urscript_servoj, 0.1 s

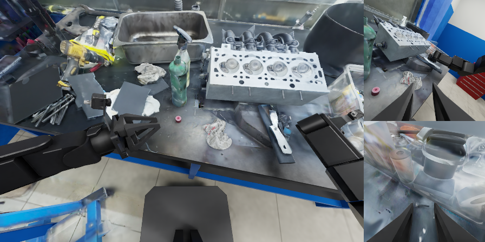R joints -11 37 15 -80 -79 -81 -13, 465 -586 12, 19 -87 -46, -98 -22 1, 33. L joints 24 -64 -66 126 72 -10 7, 383 96 216, 39 -92 -6, -81 -37 45, 29. Torso joints 13. Base. Camera 219 24 515, 50 0 -87, 0 -100 -1
servoj([-0.1878, 0.6510, 0.2581, -1.3894, -1.3720, -1.4056, -0.2225]) # right
rq_move(171) # right
servoj([0.4175, -1.1222, -1.1467, 2.2061, 1.2622, -0.1674, 0.1166]) # left
rq_move(182) # left
set_torso([0.013])
set_base([0.000, 0.000, 0.0000])

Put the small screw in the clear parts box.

servoj([-0.1918, 0.6492, 0.2572, -1.3789, -1.3720, -1.3922, -0.2301]) # right
rq_move(170) # right
rq_move(179) # left
set_base([0.000, 0.000, 0.0002])
